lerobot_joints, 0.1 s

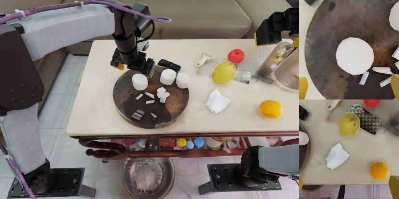R joints -13 77 97 -83 -7 -11, 275 -358 305, 47 1 -88, -1 -100 -1, 93. L joints -39 116 105 -64 -4 -16, 354 37 133, 24 -10 -97, -38 -93 0, 93. Camera -77 -4 549, 58 -2 -82, -3 -100 1
{"right_j1.pos": -13.5, "right_j2.pos": 76.9, "right_j3.pos": 97.3, "right_j4.pos": -82.8, "right_j5.pos": -6.7, "right_j6.pos": -11.2, "right_grip.pos": 100, "left_j1.pos": -39.1, "left_j2.pos": 116.3, "left_j3.pos": 104.5, "left_j4.pos": -64.2, "left_j5.pos": -4.1, "left_j6.pos": -16.3, "left_grip.pos": 100}

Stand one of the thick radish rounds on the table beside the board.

{"right_j1.pos": -13.5, "right_j2.pos": 76.9, "right_j3.pos": 97.3, "right_j4.pos": -82.8, "right_j5.pos": -6.7, "right_j6.pos": -11.2, "right_grip.pos": 100, "left_j1.pos": -40.2, "left_j2.pos": 118.6, "left_j3.pos": 100.1, "left_j4.pos": -55.8, "left_j5.pos": -4.6, "left_j6.pos": -17.7, "left_grip.pos": 100}
